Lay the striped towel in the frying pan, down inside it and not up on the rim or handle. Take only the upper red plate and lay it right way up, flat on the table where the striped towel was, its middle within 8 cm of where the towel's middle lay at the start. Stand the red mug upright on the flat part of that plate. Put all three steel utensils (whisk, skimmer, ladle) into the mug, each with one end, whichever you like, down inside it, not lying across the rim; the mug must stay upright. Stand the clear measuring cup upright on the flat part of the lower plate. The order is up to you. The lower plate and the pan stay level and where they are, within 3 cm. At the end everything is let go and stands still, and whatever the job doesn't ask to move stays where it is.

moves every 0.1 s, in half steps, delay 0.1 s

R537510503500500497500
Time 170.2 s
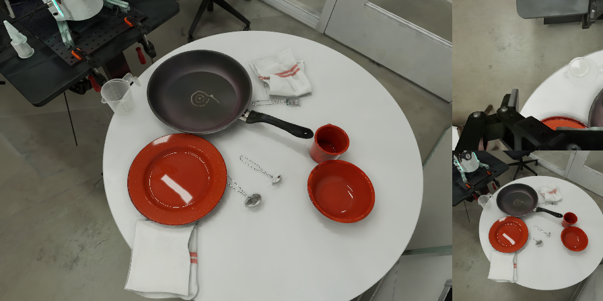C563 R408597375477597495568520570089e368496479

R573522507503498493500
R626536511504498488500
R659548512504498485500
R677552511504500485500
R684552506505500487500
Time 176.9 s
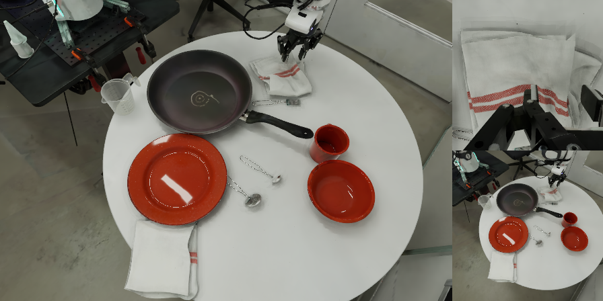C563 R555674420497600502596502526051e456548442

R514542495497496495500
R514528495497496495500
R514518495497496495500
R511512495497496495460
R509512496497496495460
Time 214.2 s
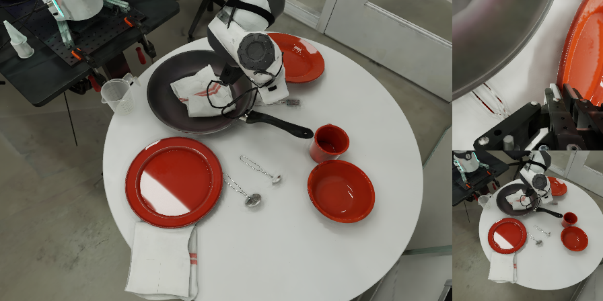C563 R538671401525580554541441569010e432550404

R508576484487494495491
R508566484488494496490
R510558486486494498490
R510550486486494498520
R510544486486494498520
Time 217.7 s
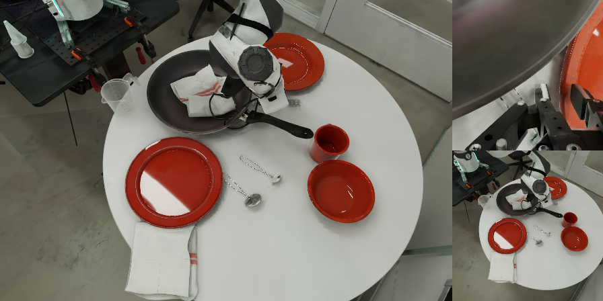C563 R538679397525583550538444574030e433555404

R484450477
R486434480
R493414476496504501500
R501400470492508499500
R524414431476524497500
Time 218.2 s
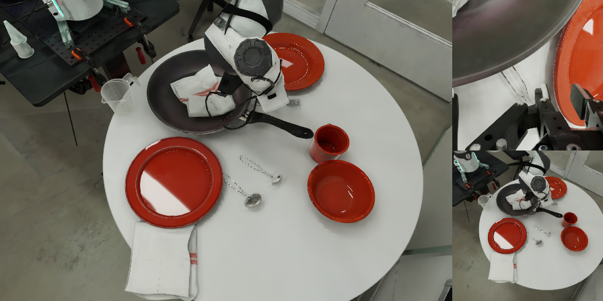C563 R537668391527584548537445575030e431548404

R547432398460542496500
R565452368448554496500
R574468356439560497500
R581472352434562500500
R589470349432564504500
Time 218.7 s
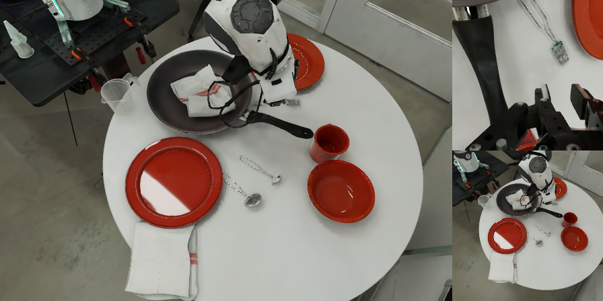C563 R546657367537592512558467574030e434541412

R596464346433562506500
R605460344435558505500
R603470365443548503500
R598486386452536502500
R577508428468522500500
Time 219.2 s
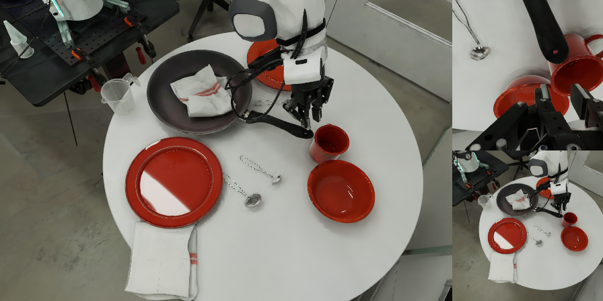C563 R555648343528591469582494557030e448546425

R560516460480510500500
R544518483487504499500
R534514493493502500500
R529508499493502500500
R527508503
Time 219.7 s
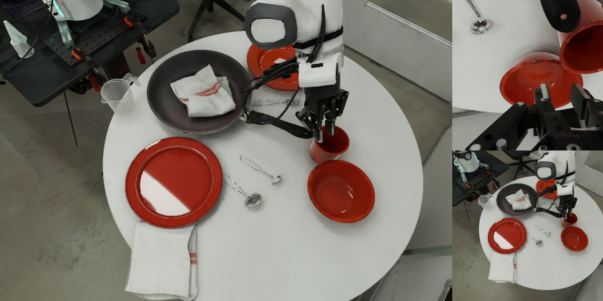C563 R560649335525588459586500551030e453558426

R525504504
R524500503
R517492500
R509490496
R502490496
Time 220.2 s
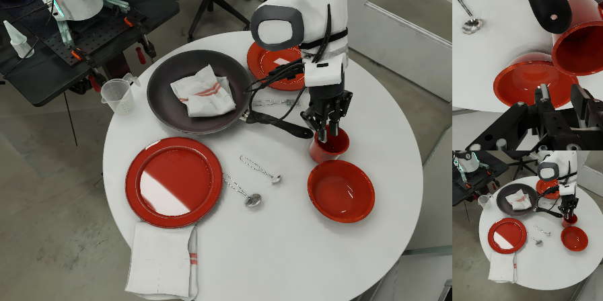C563 R564650336525587457586501551030e454561427

R498494497
R496498501
R496502501
R496502501
R496502501
R496502501
R496502501
R497502502
